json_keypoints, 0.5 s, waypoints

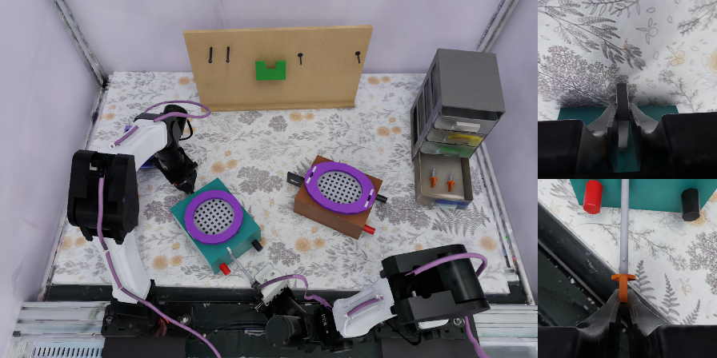R 63 47 33, 67 61 -41, 68 -73 3, 6. L 333 248 46, 7 5 -100, 67 -74 1, 11. Camera -173 12 972, 50 2 -87, 1 -100 -2
{"right": {"points": [-18.3, -27.0, 82.3, 53.8, 56.0, 32.5, 71.3, 37.3, 33.2]}, "left": {"points": [324.1, 241.8, 165.5, 343.3, 236.0, 46.1, 322.4, 259.2, 45.7]}}

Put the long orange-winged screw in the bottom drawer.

{"right": {"points": [-35.1, -39.3, 84.6, 41.1, 40.7, 36.7, 54.4, 25.8, 37.2]}, "left": {"points": [323.4, 241.5, 164.6, 336.8, 239.8, 44.9, 323.5, 254.7, 44.9]}}
